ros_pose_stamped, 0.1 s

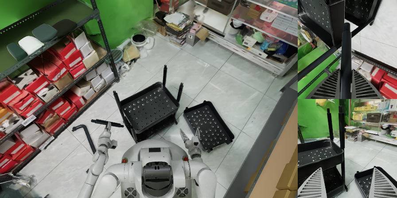R 338 -267 529, 93 -1 -38, -2 -100 0, 119. L 406 359 522, 88 5 -48, -40 64 -66, 26. Camera -138 21 1786, 52 1 -85, -3 -100 -3
right_pose: {position: {x: 0.3376, y: -0.2666, z: 0.5285}, orientation: {x: 0.830, y: -0.008, z: 0.558, w: 0.002}}
right_gripper: {position: 0.1189}
left_pose: {position: {x: 0.4056, y: 0.3595, z: 0.5219}, orientation: {x: -0.376, y: 0.773, z: -0.194, w: 0.472}}
left_gripper: {position: 0.0255}

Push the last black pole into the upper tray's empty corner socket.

right_gripper: {position: 0.1195}
left_pose: {position: {x: 0.4071, y: 0.3210, z: 0.5509}, orientation: {x: -0.250, y: 0.818, z: -0.163, w: 0.492}}
left_gripper: {position: 0.0000}
